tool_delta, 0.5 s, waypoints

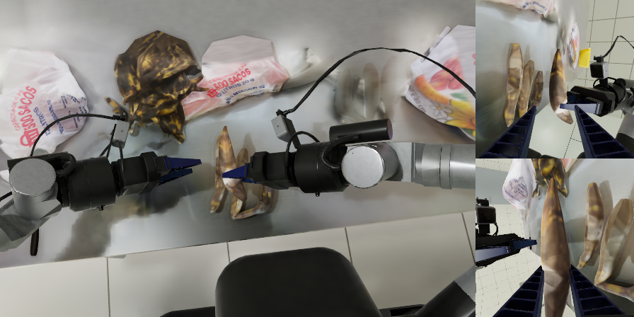R -13 815 175, -83 55 11, 55 83 -1, 33. L -91 793 190, 86 40 31, 39 -92 10, 56. Camera 934, 0 97 25, 100 0 0

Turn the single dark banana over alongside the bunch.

R499516480478504498496 L499502483506500501500
